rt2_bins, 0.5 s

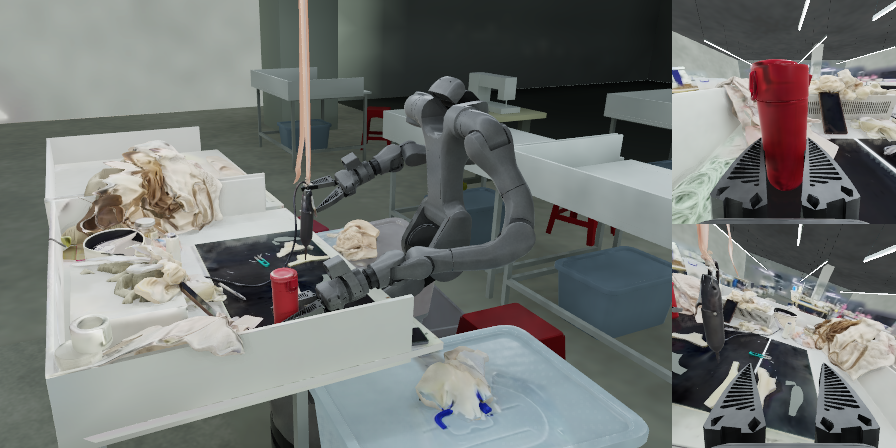R 364 -262 175, 93 0 -36, 12 -94 31, 119. L 628 310 57, 97 4 -24, 4 -100 0, 74. Camera 958 1626 803, -32 -88 -34, -94 34 0

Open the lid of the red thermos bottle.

0 118 154 130 134 122 168 3 91 102 154 127 128 101 185
